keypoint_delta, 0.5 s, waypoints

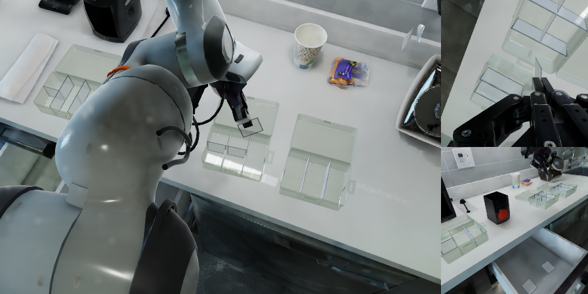R 60 789 467, 35 91 -21, -12 26 96, 1. Camera 962, 0 89 45, 100 0 0

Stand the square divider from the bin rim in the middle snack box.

R572525452455522543469511535
